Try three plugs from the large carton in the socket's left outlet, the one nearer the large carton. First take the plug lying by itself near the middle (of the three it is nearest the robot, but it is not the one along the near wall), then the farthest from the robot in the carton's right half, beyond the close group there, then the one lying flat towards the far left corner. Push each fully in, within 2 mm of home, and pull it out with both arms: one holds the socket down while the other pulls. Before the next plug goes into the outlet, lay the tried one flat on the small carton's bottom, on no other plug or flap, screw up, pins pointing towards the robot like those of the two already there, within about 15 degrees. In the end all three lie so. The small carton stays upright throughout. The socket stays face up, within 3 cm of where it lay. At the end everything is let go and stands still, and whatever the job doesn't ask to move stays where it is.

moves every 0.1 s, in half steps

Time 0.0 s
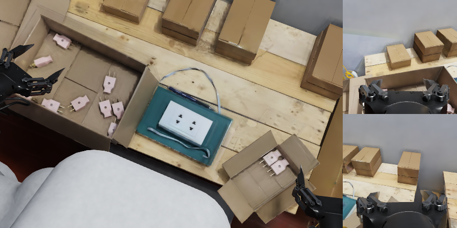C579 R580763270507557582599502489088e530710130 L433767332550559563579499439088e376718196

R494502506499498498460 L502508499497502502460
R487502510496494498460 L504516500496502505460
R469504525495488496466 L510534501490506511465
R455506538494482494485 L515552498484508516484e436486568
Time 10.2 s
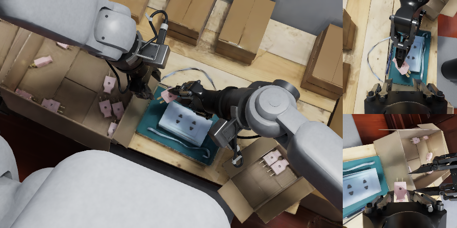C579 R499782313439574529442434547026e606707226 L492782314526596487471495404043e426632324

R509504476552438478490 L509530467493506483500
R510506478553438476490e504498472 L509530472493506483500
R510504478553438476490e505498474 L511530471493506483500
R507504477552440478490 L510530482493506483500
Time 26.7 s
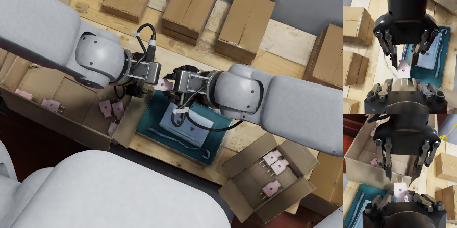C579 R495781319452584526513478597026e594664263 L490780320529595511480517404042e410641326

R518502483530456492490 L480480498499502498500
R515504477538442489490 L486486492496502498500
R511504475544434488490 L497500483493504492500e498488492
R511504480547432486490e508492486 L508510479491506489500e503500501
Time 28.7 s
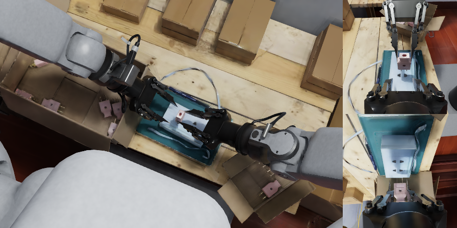C579 R505789301428559536454499411026e597664258 L502798303561574471457500410043e408666333

R498514504 L511514496495506491500
R499510503e517524481 L508508498497504495500
R497504502e516518479 L503504498
L505498497
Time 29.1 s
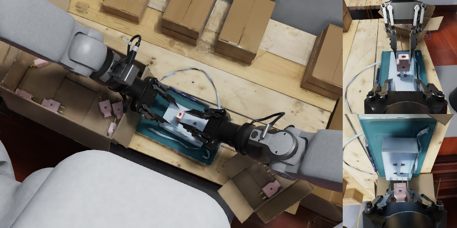C579 R504791301428559536455499411026e599667256 L502800303562572469455500411043e409669334

L503496498
L504496500
L504496500
hold
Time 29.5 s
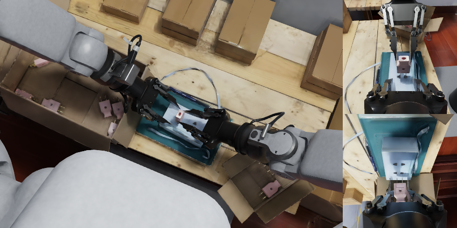C579 R504791301428559536455500411026e599668256 L503800303563571468455500411043e410669334

hold
hold
hold
R502502499501502502490 L502502499
R502504499 L503506498500504500500
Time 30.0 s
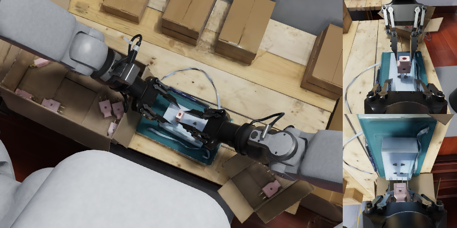C579 R504792301428559537454500411026e600668255 L503800303562571468454500411043e411668334

R503508501501504502490 L502508496
R503510501e517530474 L502510499
R502510499e521532469 L501508497
R501508502501502502490 L502506499
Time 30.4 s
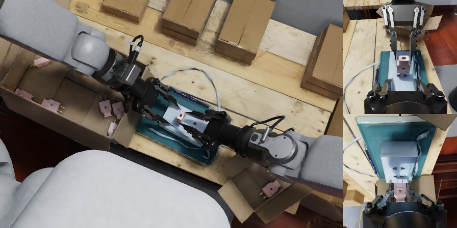C579 R505794301428558538453500412026e602672252 L503802303562571467453499412043e412669334

R498508501
R501510502
R499512503e507522489
R498514501e508526486
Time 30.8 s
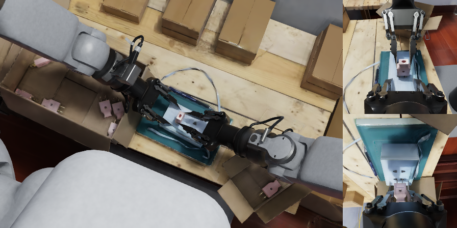C579 R505796301428558538453500412026e603675251 L503802303562571467453499412043e412670334

R502516499
R502518499
R500514500
R500514500e504518491
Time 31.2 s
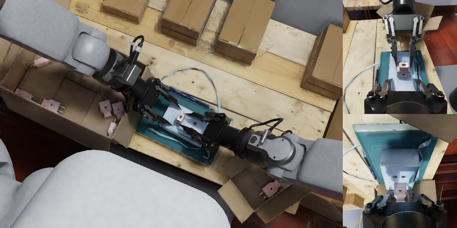C579 R505798301428558538453500412026e603678251 L503802303562571467453500412043e412670334

R500504500e507514484
R502502499
hold
hold
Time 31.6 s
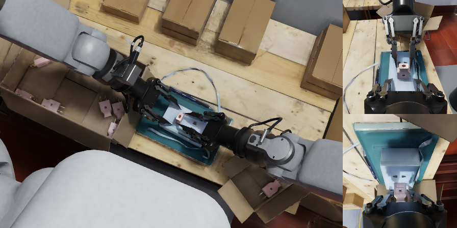C579 R504798301428557538453500412026e604680249 L504802303562571467453500412043e412670334

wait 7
L500502500
L500506500
R502500499 L500506500
R502498499 L498506501
R500492500e507500484 L498504501
R500484500e508498482 L497504502
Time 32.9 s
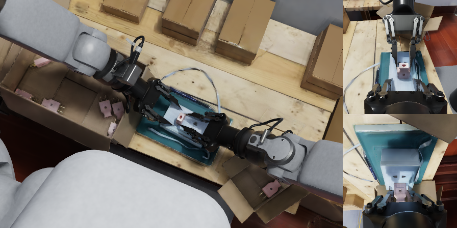C579 R505798301428558538453500412026e604680247 L504802302562571467453500412043e412670334

R497470502 L497506502
R493458504 L497506502
R493448504 L493498504
R494442501500500504490 L489490504
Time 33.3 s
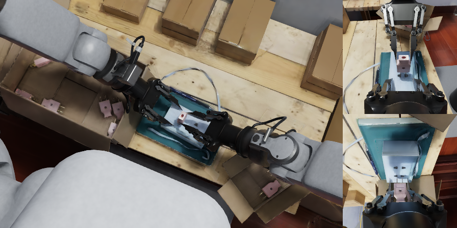C579 R506792301429559538452499412026e607675243 L503802303562571467453500412043e412669334

R507446491486508508490 L478470510507504500500
R519454482473516509490 L478448513512510497500
R540470469456528512490 L476432519526526494500
R553480460444536515490e519478422 L468426521541540495500
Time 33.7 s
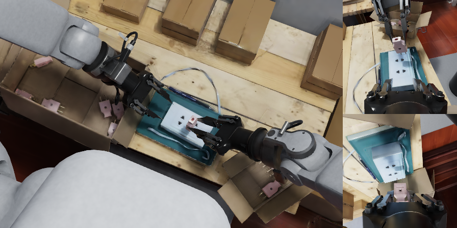C579 R511786296430563534442479421026e609669235 L498795305559574468444509417043e407661332

R564490455436542514490e519486414 L459436529553550492467
R565488457435546515490 L453446530559558493467e460428463
R568490458437550511490 L440470536558562496475e462444467
R572494457438552509490 L439480538556566497492
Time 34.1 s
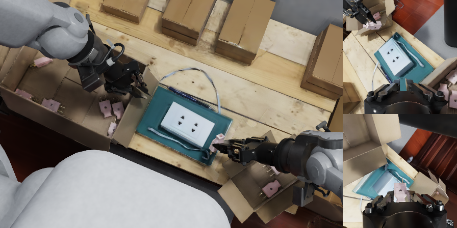C579 R527786283434572522425440473027e612665217 L485786313549585480415540465010e401645325

R571494458437552507490 L431492541552566502500
R574498461439554503490 L429494542550568503500
R570506466442556500490e500492461 L428496543548570507500e483466475
R561516466441556498490 L428496543547570509500e483468475
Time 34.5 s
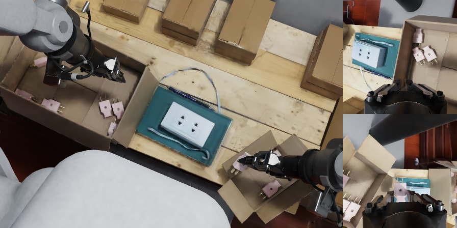C579 R541787273440579511428440534027e612663208 L470787322538592491412539528009e399637321

R550530475441556495490 L429496542544572511500
R546542480445556493490 L428498540540574513500
R535544489458544492490 L431504541538574517500
R527544491467534491490 L435510539536574518500
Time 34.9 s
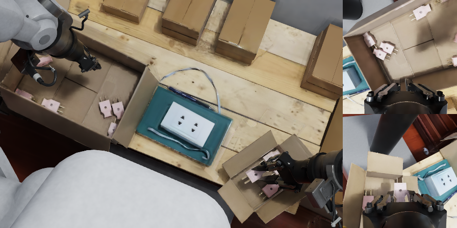C579 R549795268445583502447463576027e611661215 L455787332526597503440514579009e403631319

R515530498481518495490 L442516536534578522500
R508520502494506497490 L443522533531576526500
R504508507 L446528534528576528500e565502520
R500500512 L443530533524576530500e569510522
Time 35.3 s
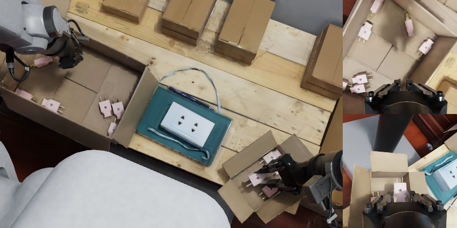C579 R550799267446584499450469581027e611661220 L444792340513598514493487599009e416630322

R500498512 L446530539522576533500
R500498512 L448532538520574534500
R500498512 L457532533515558529500
R500498512 L463532524510542522500
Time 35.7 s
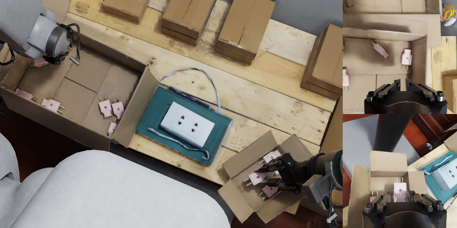C579 R550799267446584500450469581027e611661220 L436798346502597522543479588009e431634326

R500498507 L479524519507524512500
R500498504 L487518510504510507500e493520511
R499498503 L495508508e482510506
L502502503
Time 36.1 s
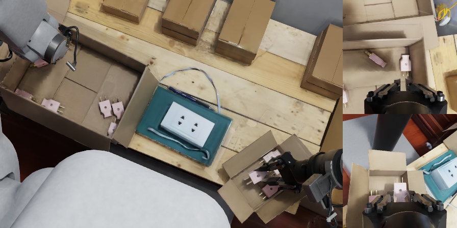C579 R550799268447585500450468581027e611661220 L433801348500597525551479584009e433638328

hold
hold
hold
hold
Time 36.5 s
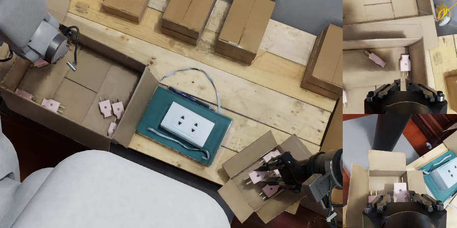C579 R550799268447584500450468581027e611661220 L433801348499597525551479584009e433638328

L500508504
L500518507
L497538511
L497552515
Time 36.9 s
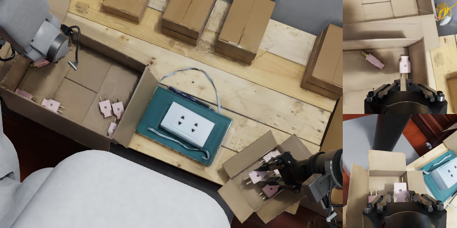C579 R550799268447584500450468581027e611661220 L433805350499597525551479584009e433641329

L498550513
L499542510e490542515
L501528506e487528510
L499518503
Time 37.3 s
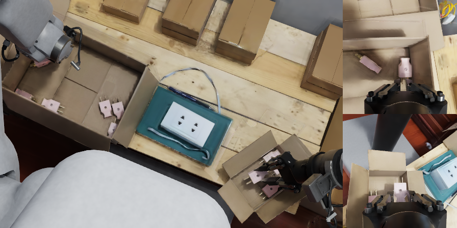C579 R550799268447584500450468581027e611661220 L433813352499597525550479584009e432649332

L500508500500500500491
L499504498500500500491
hold
hold
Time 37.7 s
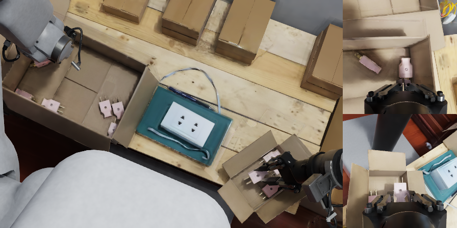C579 R550799268447584500450468581027e611661220 L433814352499597525550479584001e432650333

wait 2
L501502495
L503500489
L505500476
L507500465
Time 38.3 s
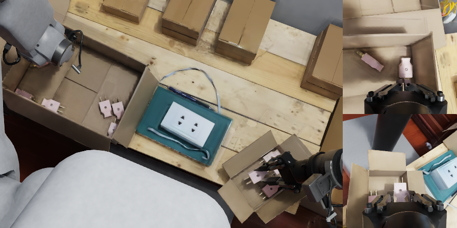C579 R550799268447584500450468581027e611661220 L433814351499597526551478583001e432650333

L508500470
L506500478
L503502489500500500514
L500502493500500500510
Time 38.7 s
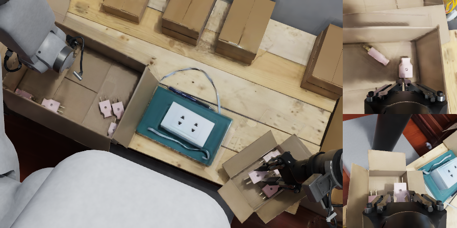C579 R550799268447584500450468581027e611661220 L434814347500597526550478584006e432650333

L501502495500500500508
L500500496
L500500496
L500500496
L500500496
L500500496
hold
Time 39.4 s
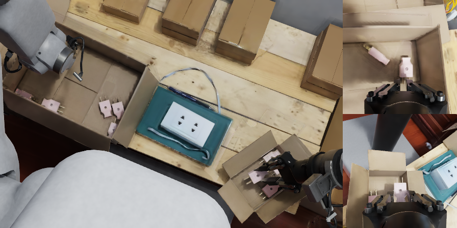C579 R550799268447584500450468581027e611661220 L435814347500597526550478584010e432650333

hold
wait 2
L499486498
L499472498502500503500
L499448503507498508524
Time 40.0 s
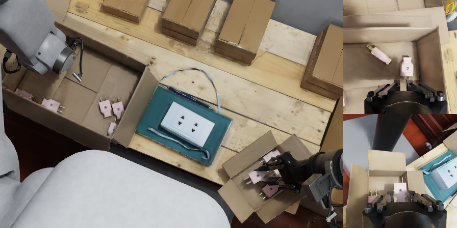C579 R550799268447584500450468581027e611661220 L434810345497596526550479584013e432647332

L500434500508498509524
L502442499508498509518
L499456498505498509505
L504476500e490482492
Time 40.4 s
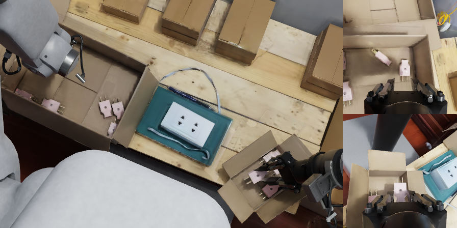C579 R550799268447584500450468581027e611661220 L433800344491595530550479584034e434639328

L506490506e486494496
L503498505
L501498506
L501498506
L501498506
L500498504
L500500504
hold
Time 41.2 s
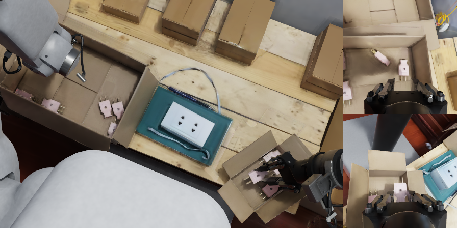C579 R550799268447584500450468581027e611661220 L434800345491595530550479584034e433638328

hold
hold
hold
R498508501 L499506503
R496514500 L500512504
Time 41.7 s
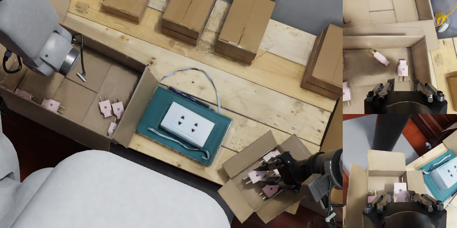C579 R550799268446584501451468581027e611661220 L434800345491595530550478584034e433638328

R493530500 L499528510501502502500
R491542501 L496540514
R492542498 L495542515500504500500e494544517
R492538498500498500490 L497540515e490540515
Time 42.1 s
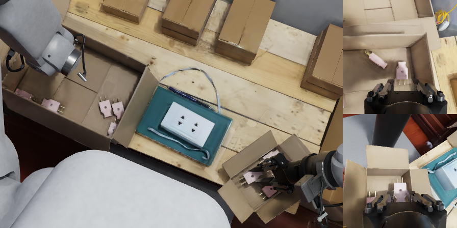C579 R548806268446584501451468581027e611665226 L433806348491595531552478582034e433645331

R493532500 L495534512
R495526499 L498528508
R497518499 L499520503
R498512501 L501512502
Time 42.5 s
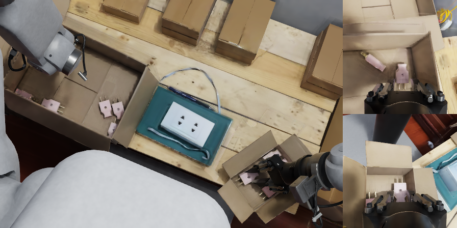C579 R547811268446584501450468581027e610668229 L432812350491595531552478582034e433651333

R499508503500500500514 L500506500500500500466
R501504502500500500505 L500504500500500500466
L501502497500500500473
L501502497500500500473
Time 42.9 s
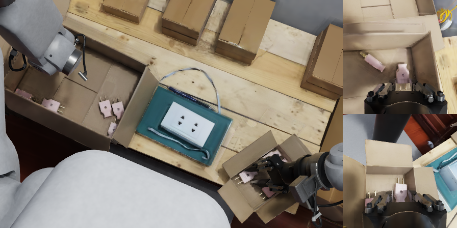C579 R547811268446584501450468581032e610669230 L432813350491595531552478582028e433651333

L501502497500500500473
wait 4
R502496499 L501494495
R504492500 L502484492
R512472500 L505462485499496498490
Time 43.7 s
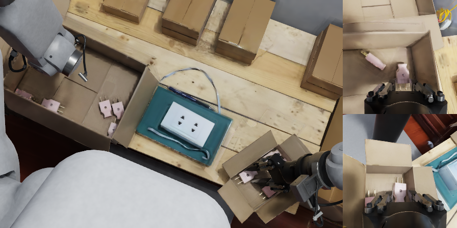C579 R548810269446584500450468580032e610668229 L433810349491595531552477582028e432649332

R517456497 L506446483499492498490
R507432512500508500500 L512438477498474489490
R494416522497512499500 L517438474498458480490
R464406545496520500511 L529442474496440474490
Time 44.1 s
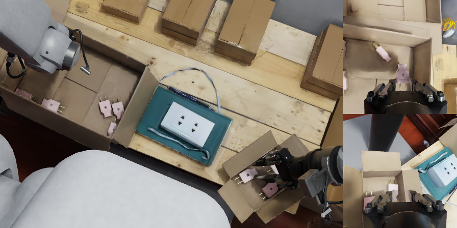C579 R548796272447585503456470585033e611660222 L435799345493596528529475592028e422639328

R439408559496530500511e497470472 L536448474494430471490
R414422571493532500508e496486500 L540450477493426469490
R400434582494536501500 L538450478493424469490
R391452587492534502500 L541450478493424469490
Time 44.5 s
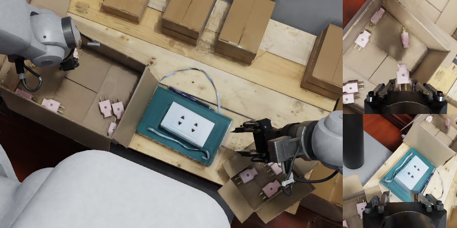C579 R532782289449585512481475595042e609657225 L441790339499598521470480593028e403635321

R387468585492534502500 L541454478493426472490
R388476589493534504500e481528590 L545464478489426474490
R388476589493536504500e479544587 L553472480488424475490e442524481
R400478582494532506500 L557482483486424476490e460532496
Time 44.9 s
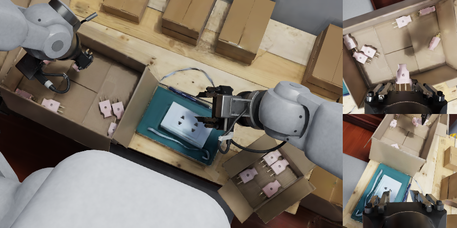C579 R513777306451585520505480598042e605660242 L448784335505599515427493568028e391637316

R409478574496526505500 L562492480484424477490
R443488552497520502500 L559498482484424481490
R462492534498512501500e484518532 L559498482483424482490
R488500514498506501500 L559498482479424484490
